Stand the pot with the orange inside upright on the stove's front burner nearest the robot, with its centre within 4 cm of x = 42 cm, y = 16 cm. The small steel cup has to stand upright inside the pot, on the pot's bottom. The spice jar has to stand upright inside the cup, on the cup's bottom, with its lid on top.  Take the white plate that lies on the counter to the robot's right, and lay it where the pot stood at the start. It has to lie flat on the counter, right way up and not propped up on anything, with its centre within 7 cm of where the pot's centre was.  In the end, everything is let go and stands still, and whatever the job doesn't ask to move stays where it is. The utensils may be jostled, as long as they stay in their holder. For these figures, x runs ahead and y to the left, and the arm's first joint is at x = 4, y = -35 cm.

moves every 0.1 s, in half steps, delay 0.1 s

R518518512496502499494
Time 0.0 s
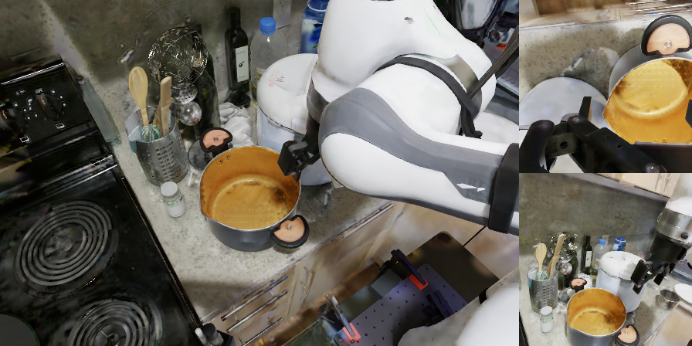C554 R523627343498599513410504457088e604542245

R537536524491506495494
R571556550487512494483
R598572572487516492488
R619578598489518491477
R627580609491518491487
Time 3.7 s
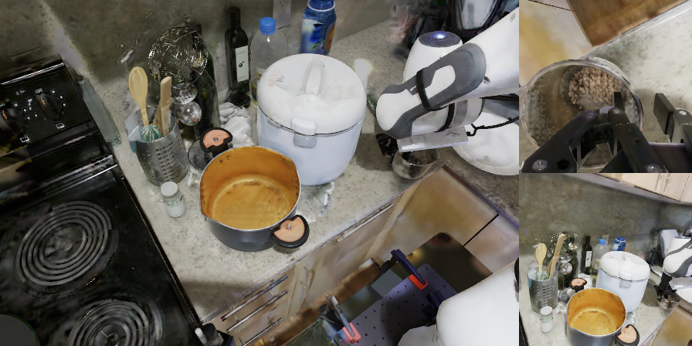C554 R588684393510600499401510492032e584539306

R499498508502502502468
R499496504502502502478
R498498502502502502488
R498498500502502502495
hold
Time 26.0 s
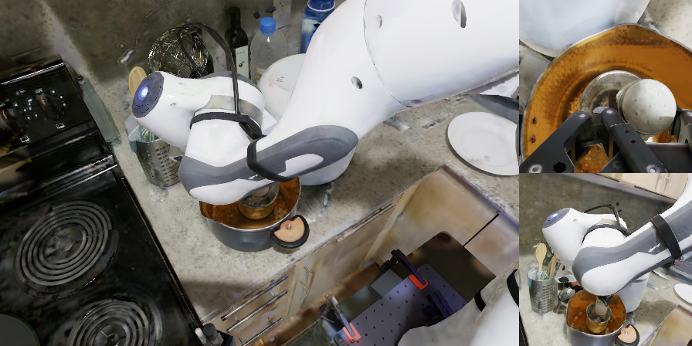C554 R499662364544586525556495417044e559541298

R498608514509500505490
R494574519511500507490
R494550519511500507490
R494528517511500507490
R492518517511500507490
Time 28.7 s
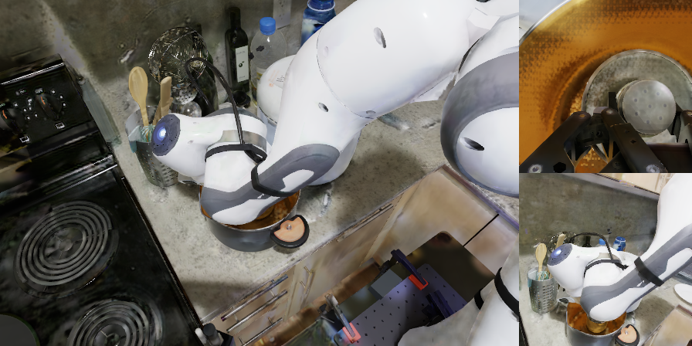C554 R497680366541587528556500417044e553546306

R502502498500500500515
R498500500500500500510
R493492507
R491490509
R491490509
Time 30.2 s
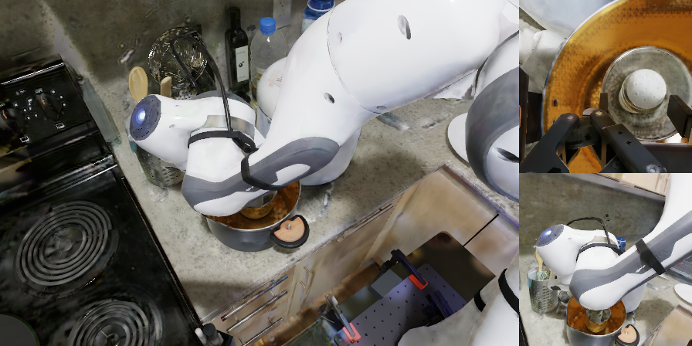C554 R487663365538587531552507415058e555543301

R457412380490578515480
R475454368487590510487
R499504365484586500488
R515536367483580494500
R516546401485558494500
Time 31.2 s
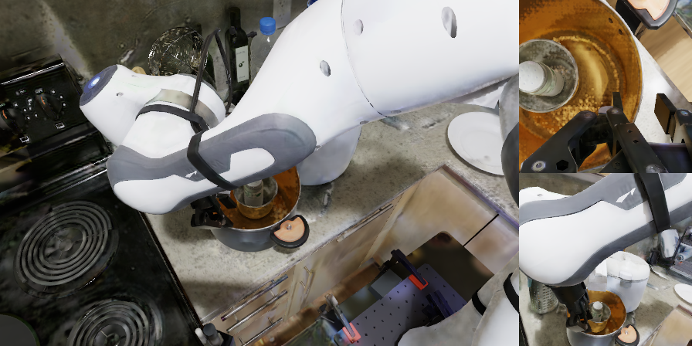C554 R484656335542591497489502401037e555542296

R500510486496506501500
R500510486496504501500
R501510490
R501508494
R499506496
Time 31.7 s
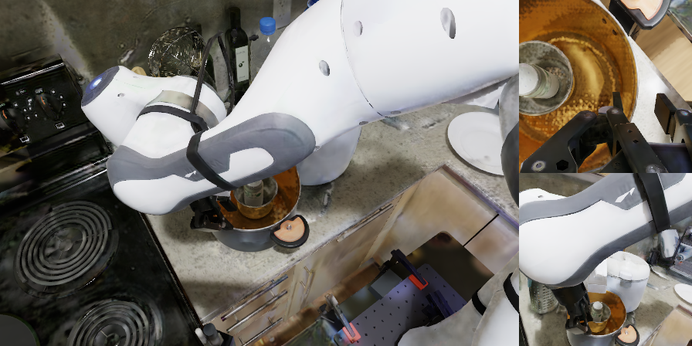C554 R484657334542590495487500401037e555542296

hold
hold
hold
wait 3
R521526493498500496500
R542554485495500493500
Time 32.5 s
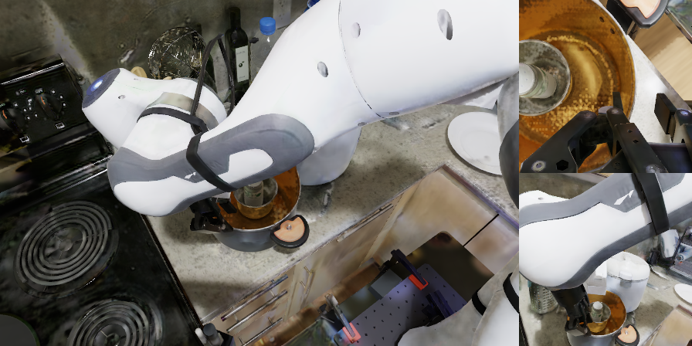C554 R484658333542590494487500401037e555542297

R553576485495500495500
R551588490
R538574499
R525556507502500502500
R510534515506500503500
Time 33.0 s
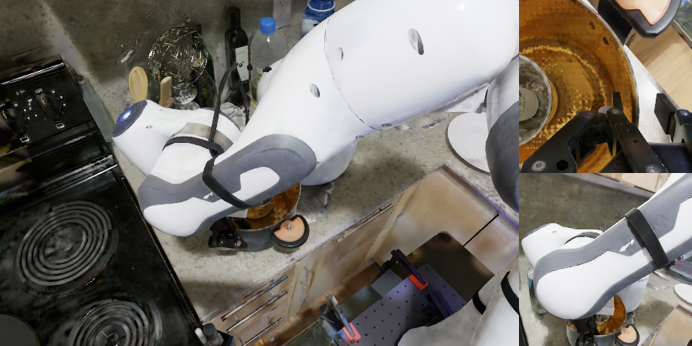C554 R491671330544589491486497401037e554543298

R503520520509498505500
R501508520506498503500
R504502520506496501500
R506498519506496499500
R508498517506496497500
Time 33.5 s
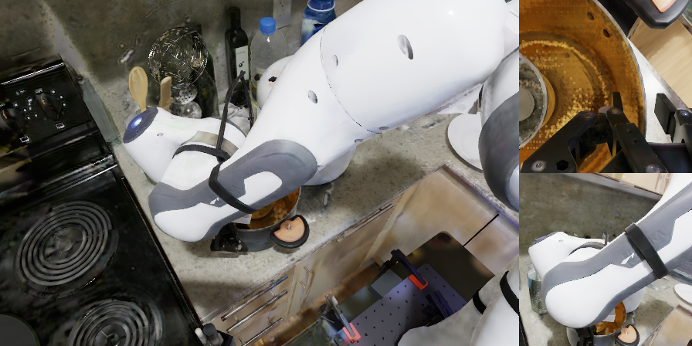C554 R491675331541591491485497401037e554543299

R508498517506496497500
R508498517506496497500
R508498513504496498500
R505498507
R502498504
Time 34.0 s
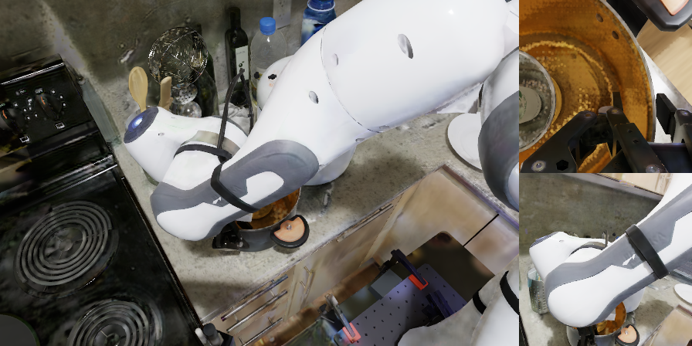C554 R491675333542591493486499401037e554543299

R502498500502498500488
R502498498502500500488
R500498498500500500491
hold
hold
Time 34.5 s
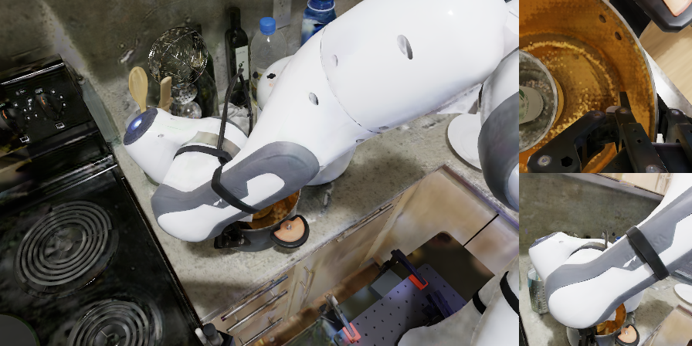C554 R492675333542591494487500401025e554543299

hold
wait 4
R500498498500500500474
R500500498500500500474
R502500498500500500477
R502500498500500500487
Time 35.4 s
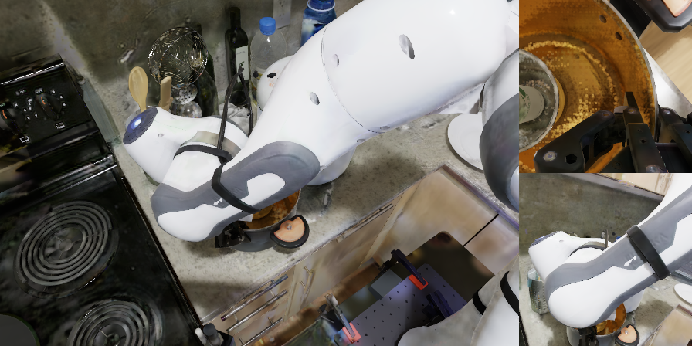C554 R491675333542591494487500401009e554543299

R502500500500502500495
R502500500500502500495
R502500500500502500495
hold
hold
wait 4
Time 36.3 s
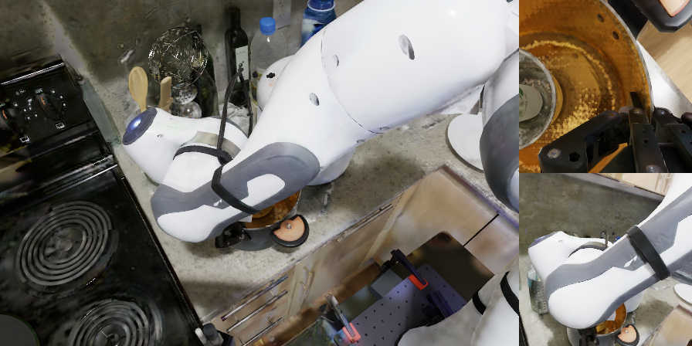C554 R491675333542591495486500401005e554543299

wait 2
R502488500502500500495
R500474502504500501495
R498456502510500501495
R497440504514498500495
R486424500514502502495
R477410497514504502495
R462400485512524500495
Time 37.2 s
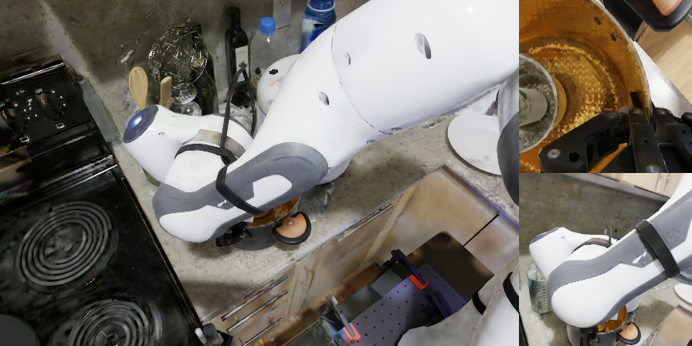C554 R492671333541591496484503401005e556542297

R448394474508542501495
R438394470506558499495
R432400470506564499495
R430408475506568497495
R429414477503570496495
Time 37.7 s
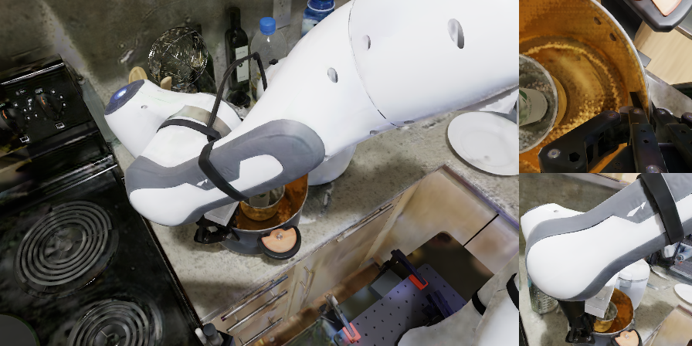C554 R485660326537592484452504413005e557541295

R418418476503570496495
R408422477501572496495
R390430476499572494495
R375434471499570494495
R363440467497568492495
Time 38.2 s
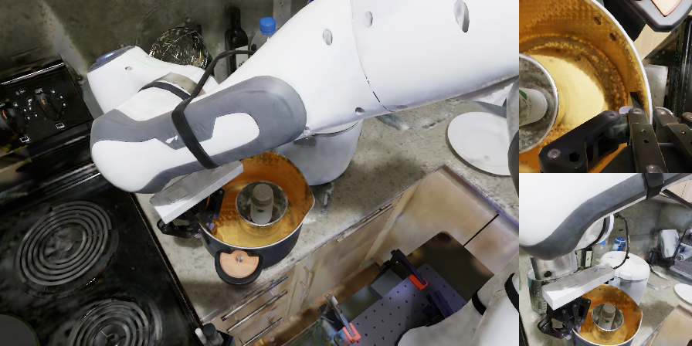C554 R470652320525592469417503444005e555542296

R354444462497564492495
R350448461497562492495
R346452461497560494495
R344454461497558494495
R340456462496558497495
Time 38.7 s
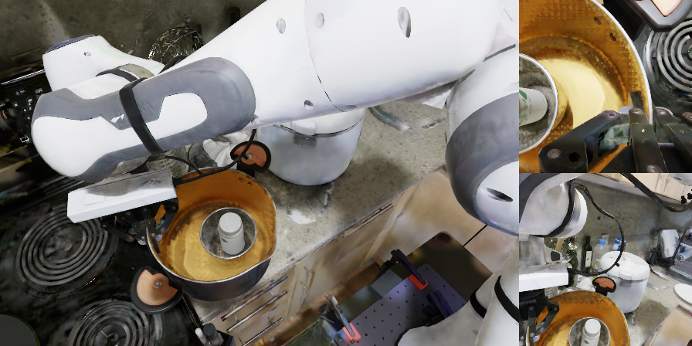C554 R447648312512591461402504481005e546547300

R340458460496558497495
R338460460496560497495
R339462456496560497495
R339466454494560497495
R349472451494558497495
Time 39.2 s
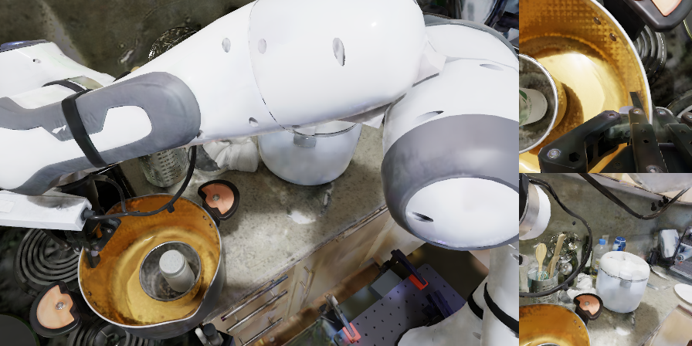C554 R421646305497592460402505517005e536555300

R356476448492558497495
R385486452492548497495
R410492457492538497495
R446506469493524495495
R469514478493514495495
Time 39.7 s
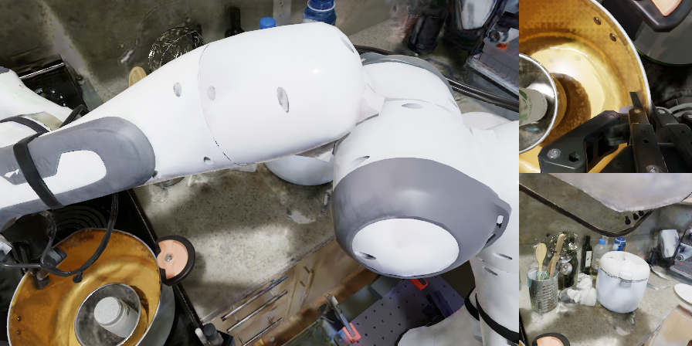C554 R404650298488592462410506543005e527562299

R480514486494508497495
R483510492494506501495
R485506492494506501495
R488504487494504501495
R490504483492502501495
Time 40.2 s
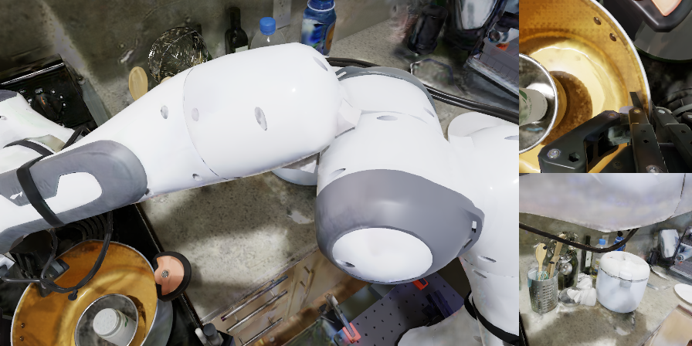C554 R404658298488592462412508546005e525564299

R492504481492502501495
R492504481492502503495
R490504481492500503495
R488496483495500505495
R488496487495498505495
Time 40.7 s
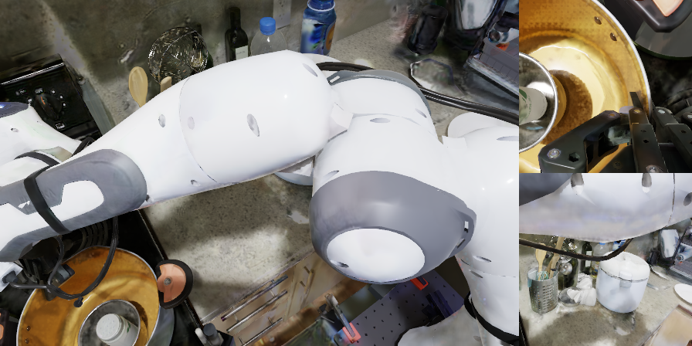C554 R404662298487591462412507547005e524565299

R490496487494498503495
R492496487
R492496487
R492496487
R492496487
R492496487
R495496489
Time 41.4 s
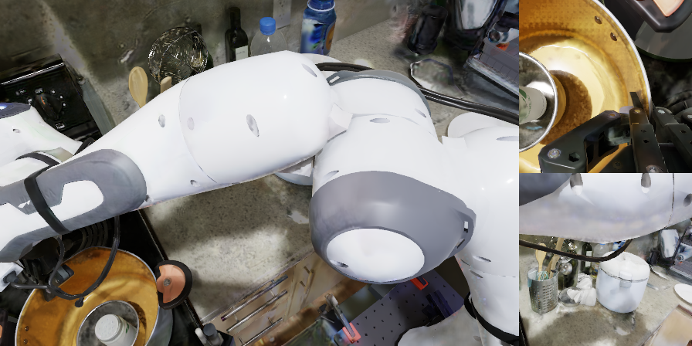C554 R403662298486591461412507547004e524565299

R495494489
R495494491
R495494493
R496496497
R496496501
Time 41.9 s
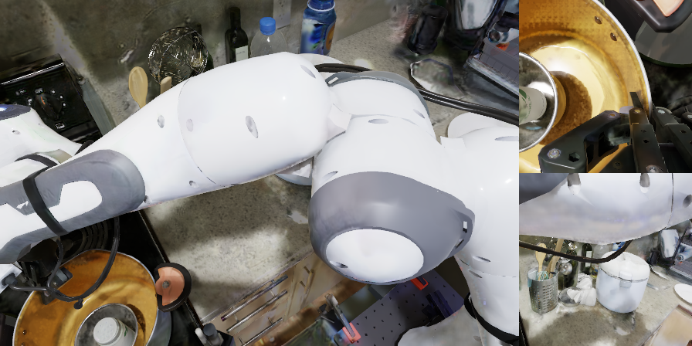C554 R403662296486591460412507547005e524566299

R498496502
R500496502
R500496502
R500496502
R500496502
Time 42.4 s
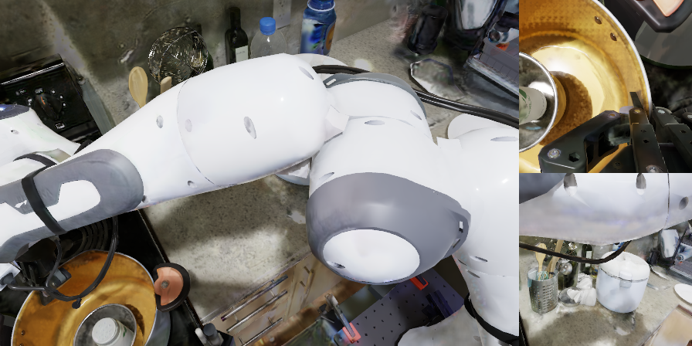C554 R402662296486590459412508546005e524566299

R500496502
R500496502
R500496502
R500496502
R502496500502500500531
R502496500502500500531
R500496500502500500529
R505512505504500499519
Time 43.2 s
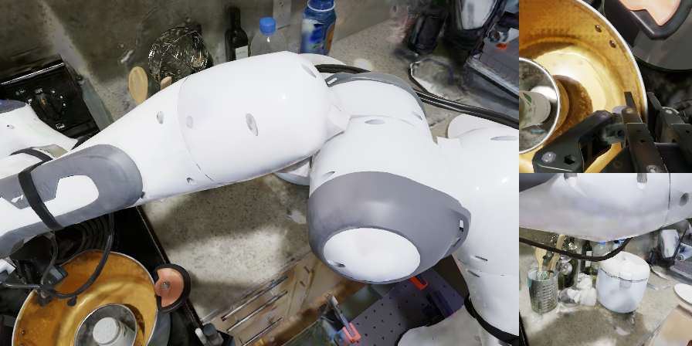C554 R401658296486590458412508546025e524566299

R509526507504500499510
R509530507
R507528505
R503522506
R499514506
